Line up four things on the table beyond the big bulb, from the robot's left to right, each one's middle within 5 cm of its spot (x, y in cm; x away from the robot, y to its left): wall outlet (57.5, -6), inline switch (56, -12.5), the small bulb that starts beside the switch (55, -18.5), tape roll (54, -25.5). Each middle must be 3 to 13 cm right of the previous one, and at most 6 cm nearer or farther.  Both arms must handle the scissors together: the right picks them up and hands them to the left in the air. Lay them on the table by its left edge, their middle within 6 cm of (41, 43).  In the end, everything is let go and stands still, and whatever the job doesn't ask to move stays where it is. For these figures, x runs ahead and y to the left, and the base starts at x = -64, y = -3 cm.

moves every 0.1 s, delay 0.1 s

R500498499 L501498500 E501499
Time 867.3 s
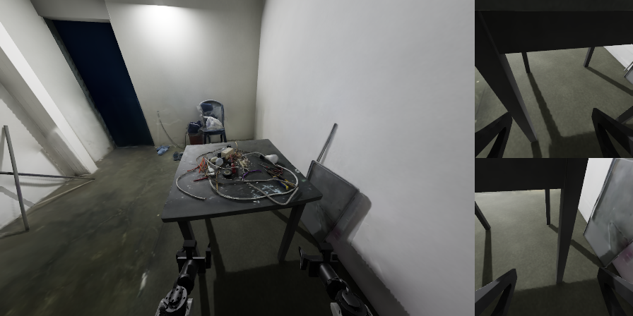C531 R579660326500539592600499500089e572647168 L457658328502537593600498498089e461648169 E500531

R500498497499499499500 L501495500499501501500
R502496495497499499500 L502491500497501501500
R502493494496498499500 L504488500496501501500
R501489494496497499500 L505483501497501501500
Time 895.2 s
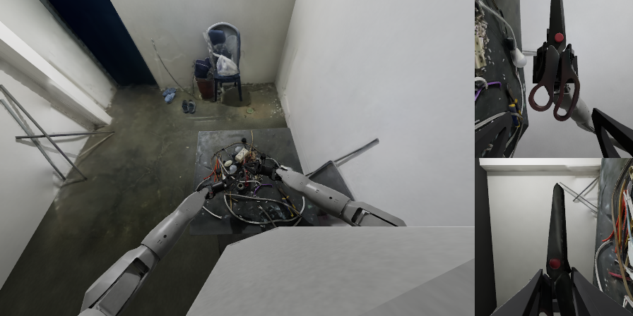C563 R511684332404498527498600500031e626637244 L503686313592501539501400500089e414634204 E483563

L500498501
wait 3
L505499501501500500500
L509498503
L512498505502500500500
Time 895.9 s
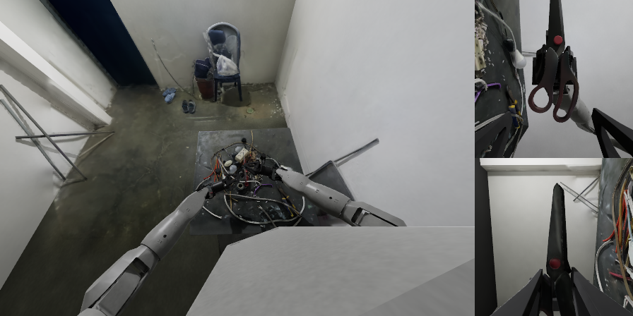C563 R511684332404498527497600500031e626637244 L503686314592500540501400499089e414635205 E483563

L515498505
L514499505
L510500503
L508501502
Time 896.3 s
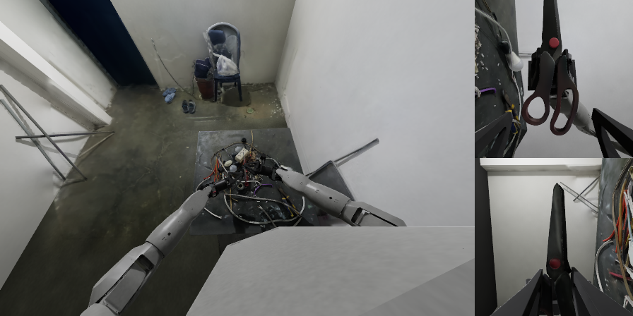C563 R511684332404498527497600500031e626637244 L508685316592499540500400498089e417636207 E483563

L508501502
L509501502
L509500502
L508500502
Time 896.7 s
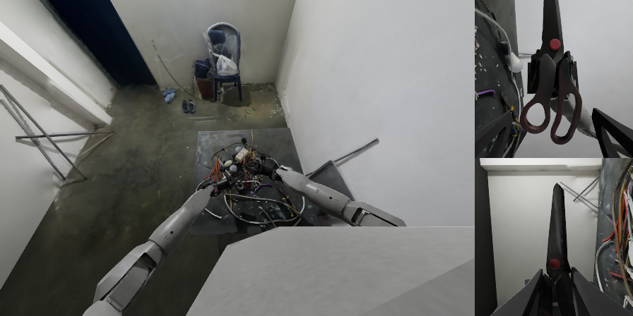C563 R511684332404498527497600500031e626637244 L511685317592499540500400498089e418637208 E483563

L505500501500500500460
L503501500500500500460
L501500499500500500460
L502500498500500500460
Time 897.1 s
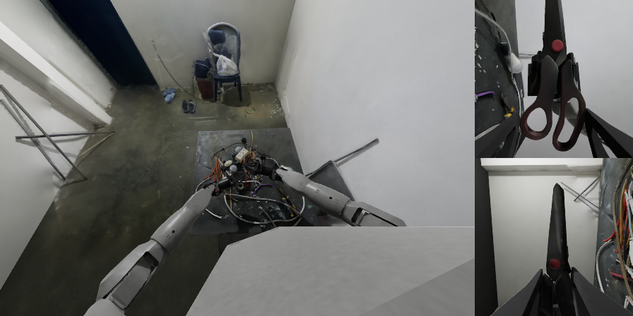C563 R511684332404497527497600500031e626637244 L511685317592499540500400498071e419637208 E483563

L502500499500500500460
L501500499500500500460
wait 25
R500499500500500500530
R500499500500500500530
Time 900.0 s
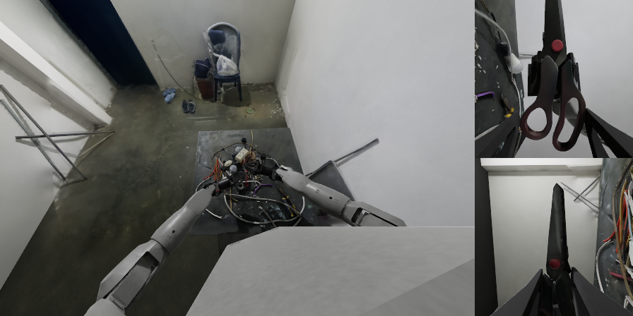C563 R511684332404497527497600500033e626637244 L512686317592499540500400498071e419637208 E483563

R500498500500500500527
R500498500500500500507
R500499500
hold
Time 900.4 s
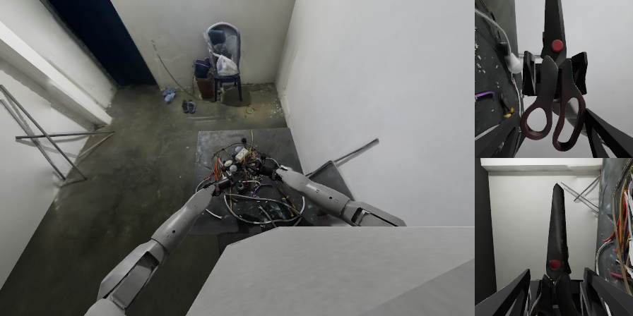C563 R511684332404497527497600500059e627637244 L512685317592499540500400498071e418637208 E483563

hold
R504499498 L494499499
R509499497 L490499497
R512501497503498499500 L480501499500500505490
R514503497507495498500 L470505502500500510490
R507504501511492496500 L465508511500499515490
R501505506514490495500 L464507520500499517490
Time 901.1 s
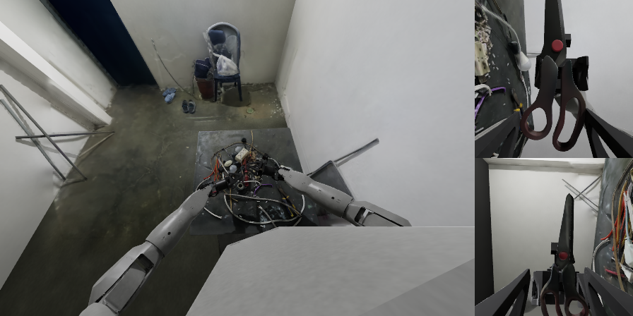C563 R515686331402498521500600509059e628636246 L504690317591511539512401499071e415634208 E483563

R495501510516489495500 L466504525501499518490
R494499512517489496500 L467503525501499518490
R494501511517490496500 L468505524500499518490
R495503510516490495500 L468505523500499518490
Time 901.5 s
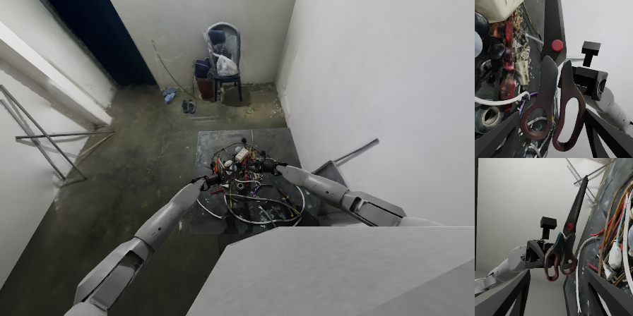C563 R513688332400502504503595531059e627634255 L491694325585534540537407500071e409630211 E483563

R496503509516489495505 L467505524501499518490
R496502510516489496505 L466506524501499518490
R495501512517490496500 L467506523500499518490
R495501511517490496500 L467507523499499519490
